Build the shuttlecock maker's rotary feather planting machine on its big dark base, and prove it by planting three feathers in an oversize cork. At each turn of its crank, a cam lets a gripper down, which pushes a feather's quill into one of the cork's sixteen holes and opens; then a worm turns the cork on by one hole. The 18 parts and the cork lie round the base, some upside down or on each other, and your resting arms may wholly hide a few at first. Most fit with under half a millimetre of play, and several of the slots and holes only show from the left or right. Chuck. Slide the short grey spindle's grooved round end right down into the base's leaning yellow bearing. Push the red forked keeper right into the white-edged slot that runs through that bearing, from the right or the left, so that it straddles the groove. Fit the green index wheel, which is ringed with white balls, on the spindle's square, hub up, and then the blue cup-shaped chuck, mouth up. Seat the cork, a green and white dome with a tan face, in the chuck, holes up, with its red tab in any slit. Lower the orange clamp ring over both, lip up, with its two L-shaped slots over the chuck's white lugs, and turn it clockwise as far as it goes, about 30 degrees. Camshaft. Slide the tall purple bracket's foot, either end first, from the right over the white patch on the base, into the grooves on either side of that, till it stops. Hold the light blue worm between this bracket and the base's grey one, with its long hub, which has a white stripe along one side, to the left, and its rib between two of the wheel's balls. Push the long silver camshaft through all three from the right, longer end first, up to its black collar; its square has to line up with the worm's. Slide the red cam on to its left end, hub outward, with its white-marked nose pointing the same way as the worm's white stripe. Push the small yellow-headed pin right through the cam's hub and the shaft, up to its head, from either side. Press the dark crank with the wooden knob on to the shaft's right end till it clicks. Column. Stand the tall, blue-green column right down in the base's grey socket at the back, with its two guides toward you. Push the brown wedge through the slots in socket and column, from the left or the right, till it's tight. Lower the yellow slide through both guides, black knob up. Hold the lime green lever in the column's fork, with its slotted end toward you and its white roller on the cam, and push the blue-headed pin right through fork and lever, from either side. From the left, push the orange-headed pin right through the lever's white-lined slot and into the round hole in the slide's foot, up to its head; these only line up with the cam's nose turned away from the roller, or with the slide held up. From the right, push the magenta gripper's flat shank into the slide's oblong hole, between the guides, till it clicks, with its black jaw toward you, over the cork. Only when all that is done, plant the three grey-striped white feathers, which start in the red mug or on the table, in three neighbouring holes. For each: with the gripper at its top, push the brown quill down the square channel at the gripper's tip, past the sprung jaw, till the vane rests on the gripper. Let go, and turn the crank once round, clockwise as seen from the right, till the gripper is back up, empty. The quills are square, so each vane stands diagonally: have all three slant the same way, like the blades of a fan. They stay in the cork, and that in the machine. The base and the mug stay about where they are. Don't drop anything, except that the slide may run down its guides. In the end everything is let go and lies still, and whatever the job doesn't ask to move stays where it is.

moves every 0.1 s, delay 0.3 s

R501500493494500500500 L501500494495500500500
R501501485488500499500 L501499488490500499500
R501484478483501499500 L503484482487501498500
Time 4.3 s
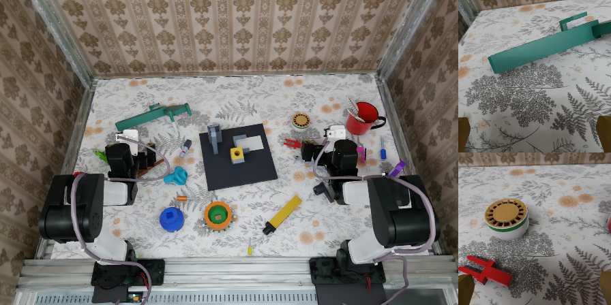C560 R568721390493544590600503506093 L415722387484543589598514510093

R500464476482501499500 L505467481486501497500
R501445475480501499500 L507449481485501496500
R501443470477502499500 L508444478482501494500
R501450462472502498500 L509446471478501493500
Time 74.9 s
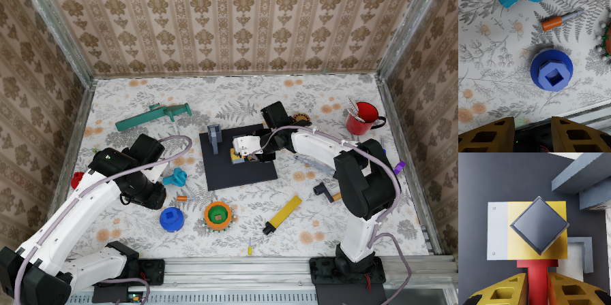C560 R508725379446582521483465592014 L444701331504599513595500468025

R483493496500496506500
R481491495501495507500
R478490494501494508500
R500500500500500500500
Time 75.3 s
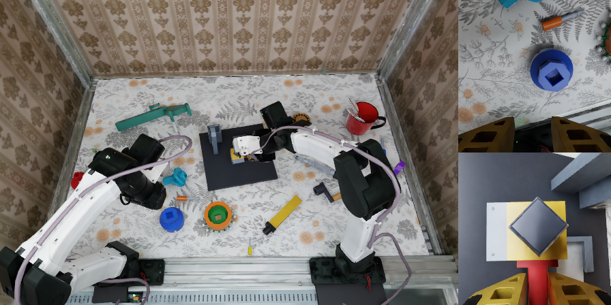C560 R508725379447582521483465592014 L444701331504599513595500468025

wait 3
R501500500 L513500502499493498510
R504501500500500500500 L525500503499487496510
R504501499499500500521 L538505503498485495540
R503501498499500500521 L544507506499485495540
R503500498499500500513 L547508509500485494540
R503500497 L538504510501487494520
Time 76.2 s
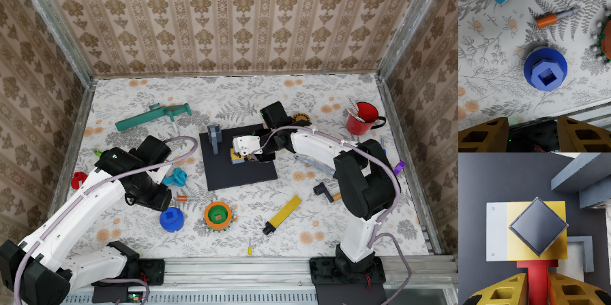C560 R508725379447582521483465592018 L448702330504599510596499471043

R507496495 L538505509501488494511
R511492493498500499500 L541507508501489495500
R515488490497500499500 L547512505499491496500
R515488490497500499500 L538509506500492496500
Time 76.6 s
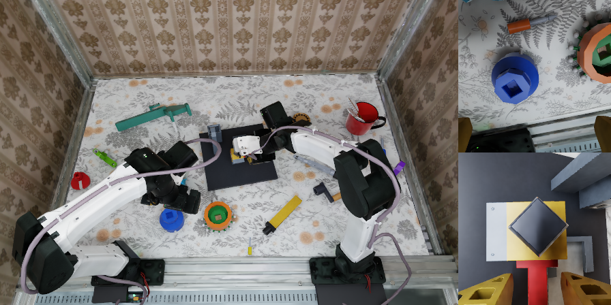C560 R508725379447582521483465592034 L459707330503600507598498480091

R522483492497504499500 L537510506500493496500
R530481495497508499500 L539512504500494497500
R536481496496511499500 L544517503499495498500
R544482496494515499500 L543524502499496499500
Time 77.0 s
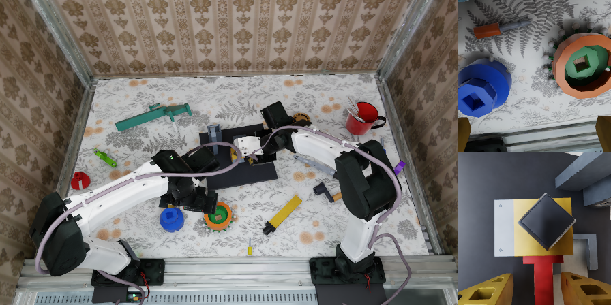C560 R509724378448583520483467593034 L469712331503600506599498486092

R550487494492518498500 L540526503499495499500
R547492491491517498500 L533522504499496499500
R548494489491518497500 L524512505500496498500
R550495487490519497500 L516502505501497497500
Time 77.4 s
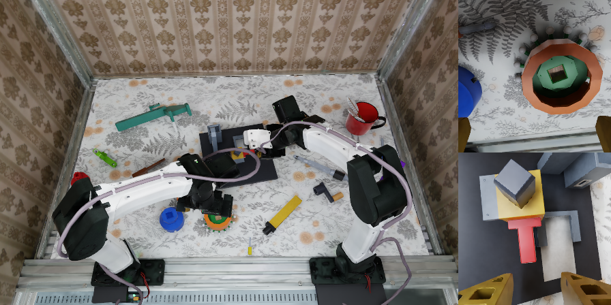C560 R517718380449582525494467594034 L480720330500600503599500487092

R543496486491517498500 L511497504501497496500
R546496486491519498500 L509496503500498497500
R547496484491520498500 L508496502
R539497484492516498500 L507496502
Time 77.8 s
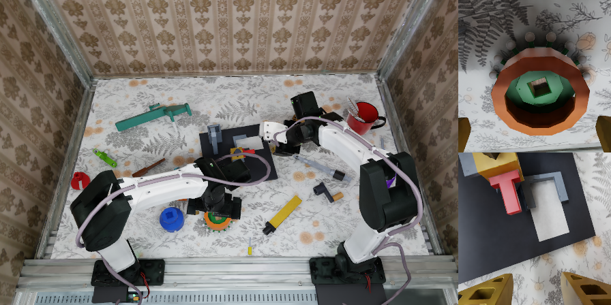C560 R529715382454584529510472596034 L485725330499600503599501490092

R543497483491518498500 L505498501
R544497481491520499500 L502500500
R536499480491516499500
R539498479491518499500
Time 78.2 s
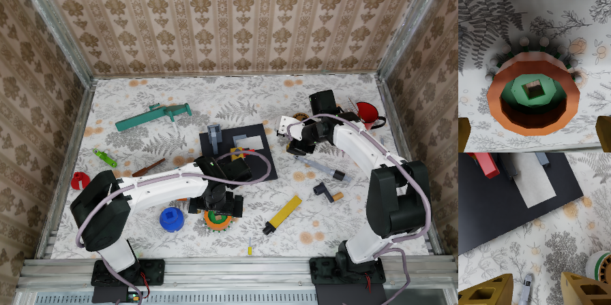C560 R541713382459585533527476593034 L486724331501600504600499491092

R540497478491520499500
R546496476490523499500
R550496474490526499500
R548497472489526500500
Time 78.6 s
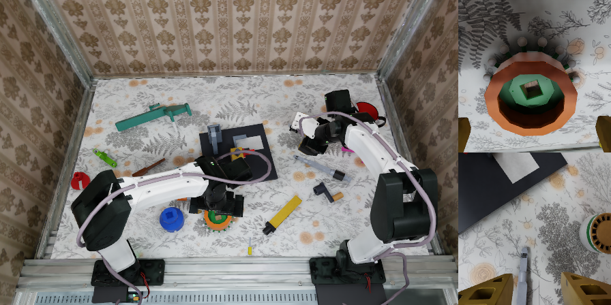C560 R551712382465586536542481589034 L486724331501600503600499491092

R545498470489526500500
R543498469489526501500
R542498468489526501500
R540498467490526501500
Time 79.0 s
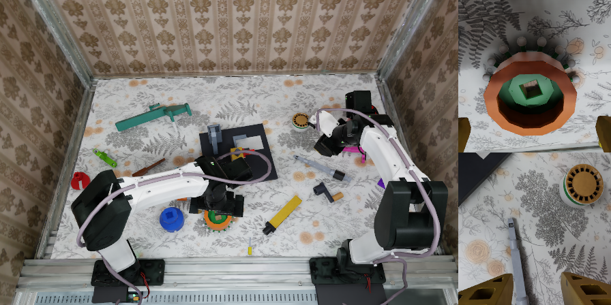C560 R564709380473588539563486576034 L486724331501600503600499491092

R538499467490526501500
R536498466490526501500
R535499465490526502500
R534498464490527502500
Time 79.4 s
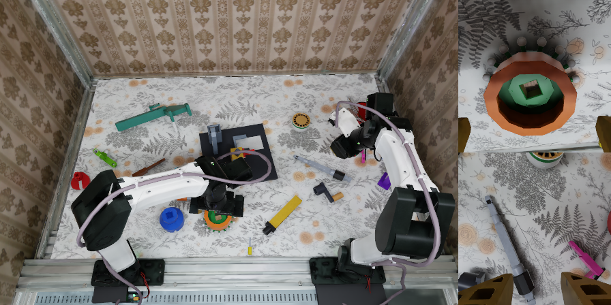C560 R577707376481590540581491559034 L486724331501600503600499491092

R533497465491527502500
R531496465491527502500
R530495466491526502500
R529495466492526502500
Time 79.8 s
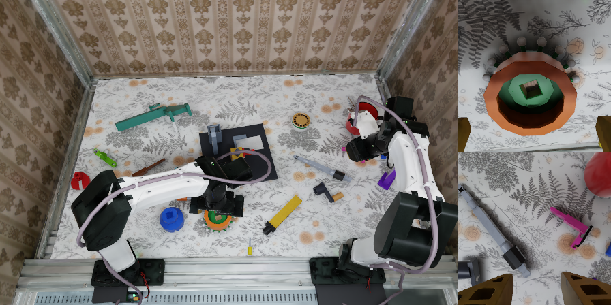C560 R589706371489592538593496536034 L486724331501600503600499491092

R529492468493527501500
R528490469494527501500
R527489471494526500500
R519490476495519500500
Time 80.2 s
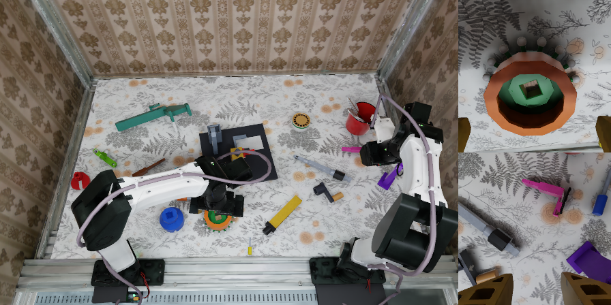C560 R598707365496594534599500511034 L486724331501600503600499491092

R517490478495517500500
R515491480496515500500
R516492480496515500500
R513494481496512500500
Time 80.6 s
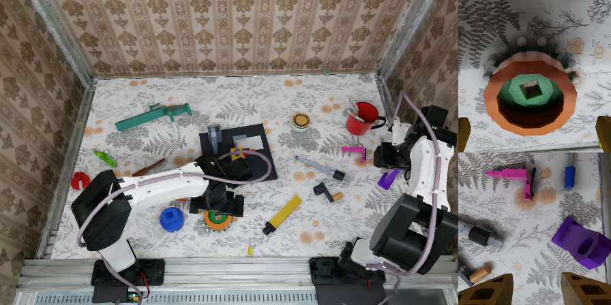C560 R606705360502595531599502489034 L486724331501600503600499491092

R511495483496510500500
R510495485496509500500
R510496485496509500500
R511497486496509500500
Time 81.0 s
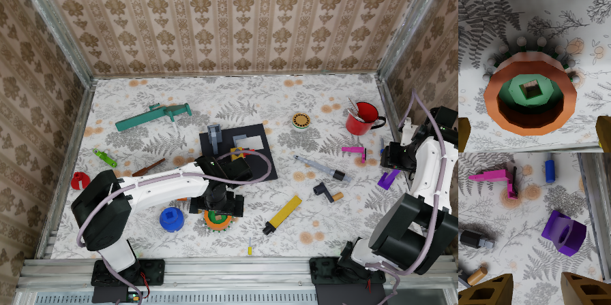C560 R611704358505595530597502477034 L486724331501600503600499491092

R510498486495509500500
R508499487495507500500
R505499487495505501500
R503500487496504501500
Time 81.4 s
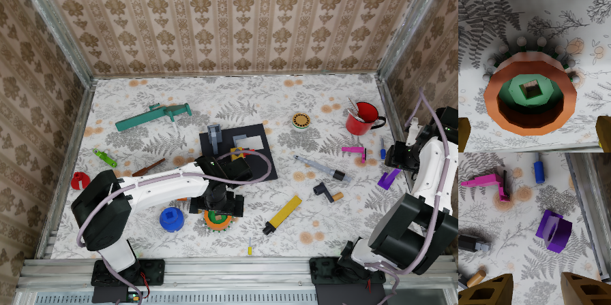C560 R613703358507595530595502470034 L486724331501600503600499491092

R502500487496503501500
R502500488496502500500
R502500488496502500500
R501500489496502500500
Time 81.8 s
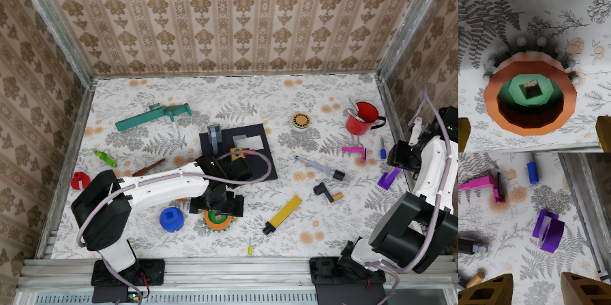C560 R615702357508595530594502467034 L486724331501600503600499491092

R500499492
R500498496
R500498498
R501498500
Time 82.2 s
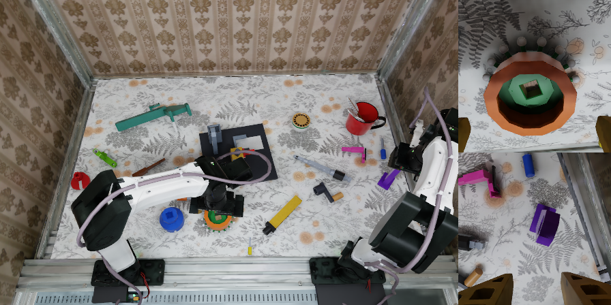C560 R615703355508596527594502465034 L486724331501600503600499491092

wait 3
L501508501
L501515502501501500500
L501515502
L500514501
L497513499
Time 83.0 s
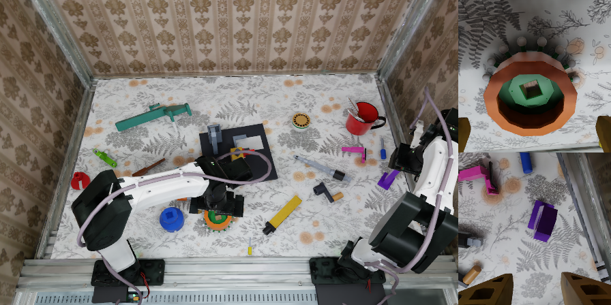C560 R615703354508596525594501465034 L487724331501600503600499491092

L497516498
L496519498
L496517498
L496515498
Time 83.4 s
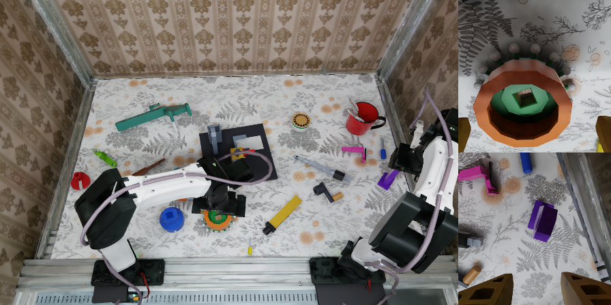C560 R615703354508596525594501465034 L488726332503600504600498491092

L496514498
L495516497
L493519497499500502500
L492521497
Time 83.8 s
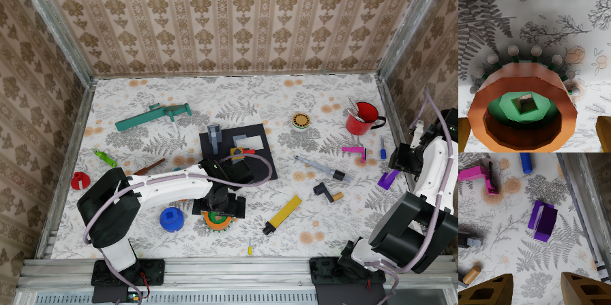C560 R615703354508596525594501465034 L488729332502600504600498491093

L491522497
L492522496
L492522496
L492522496
L492522496
L492522496
L492522496
L492522496
L492522496
L496509499500500501500
L500495501501500499500
L498495499500500500500
L496495498500500501500
L494496496499500502500
L493496496
L494497497
L495498497
L496498498
L496498498
L495498498
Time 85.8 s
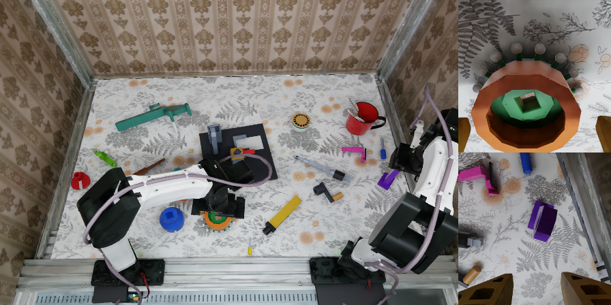C560 R615703354508596526594501465034 L487729332501600503600499491093

L496498498
L496497498
L496498498
L496498498
L497498498
L498498499
L498498499
L498498499
L499499499
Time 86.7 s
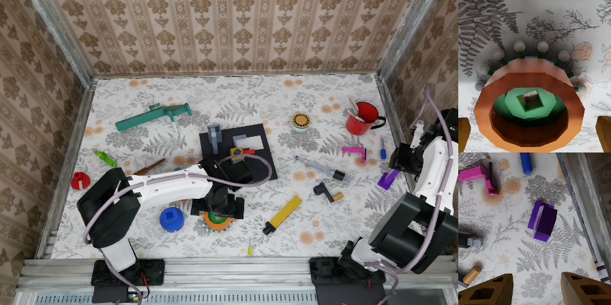C560 R615703354508596526594501465034 L487729331500600503600500491093

hold
L498502499
L498502500
hold
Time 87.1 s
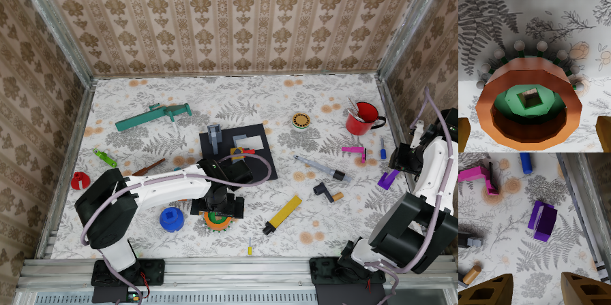C560 R615703354508596526594501465034 L487728331501600503600499491093

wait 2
L499502499
L498503499
L498505499
L500506501
L503507502
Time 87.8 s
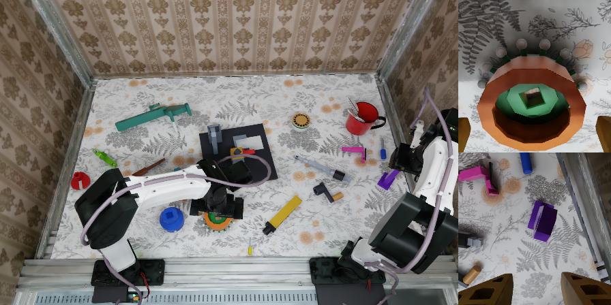C560 R615703354508596526594501465034 L486728331500600503600500491093

L505508504
L507506505
L507508505
L508509505
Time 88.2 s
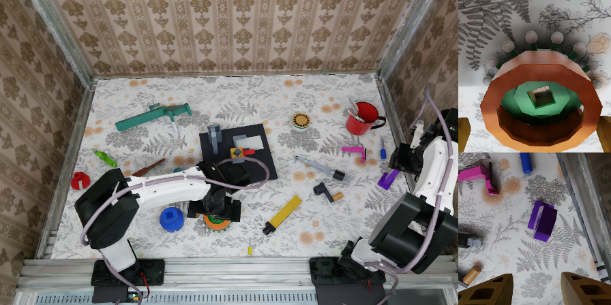C560 R615703354508596526594501465034 L484730330498600501600502491093

L507509505
L507510505
L507511505
L506511504
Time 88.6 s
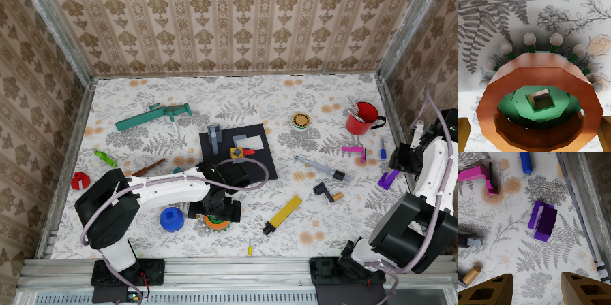C560 R615703354508596526594501465034 L484731330499600502600501491093

L505510504
L505509504
L504509503
L504509503
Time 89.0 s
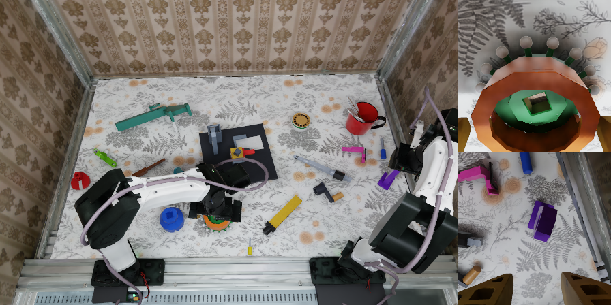C560 R615703354508596526594501465034 L485732330500600503600500491093

L504509503
L503508503
L502506502
L501503501
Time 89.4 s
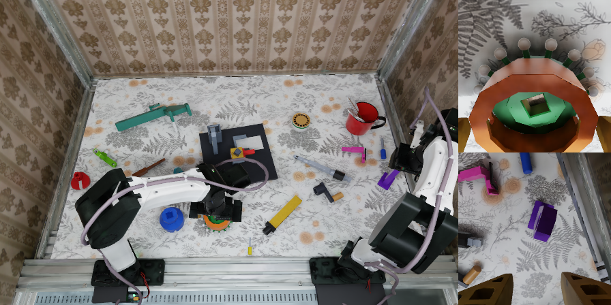C560 R615703354508596526594501465034 L485732331501600503600500491093

hold
hold
hold
hold
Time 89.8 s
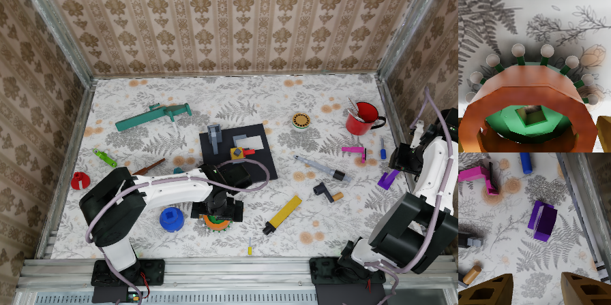C560 R615703354508596526594501465034 L486734331501600503600500491093

L499500500500500501460
L499500500500500501460
L499500500500500501460
L499500500500500501460
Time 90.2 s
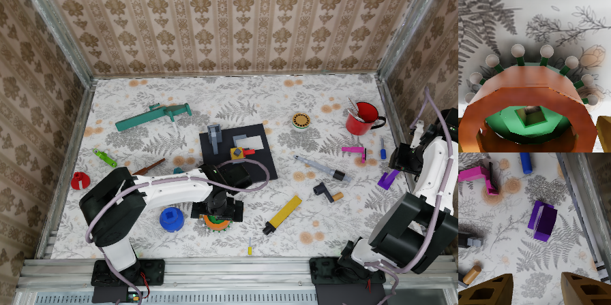C560 R615703354508596526594501465034 L486734331501600503600499491087

L499500500500500501460
hold
hold
hold
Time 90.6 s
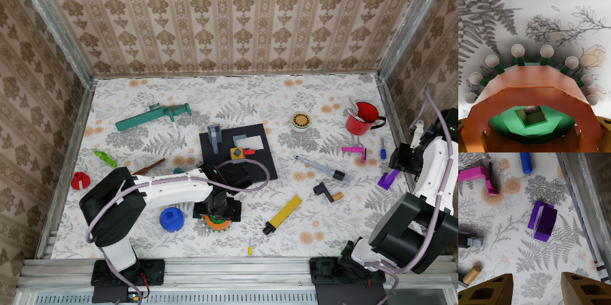C560 R615703354508596526594501465034 L486734331501600503600500491081

hold
L495489498499501502490
L490479496497501504490
L482464499497501504490
L478450506
L470449511
L465451512501500497490
L464459510
L462465508501500498490
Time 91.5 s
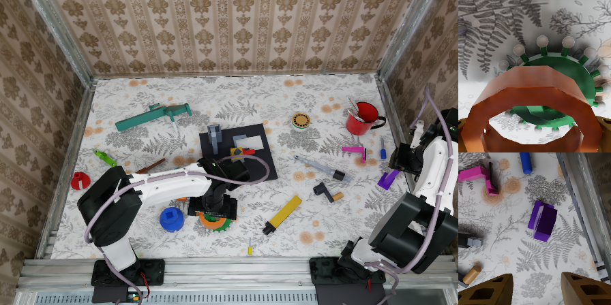C560 R615703354508596526594501465034 L481728332495600499600505492081

L461468507501500497490
L462470507501500497490
L459473504502500497490
L457477501501501497490
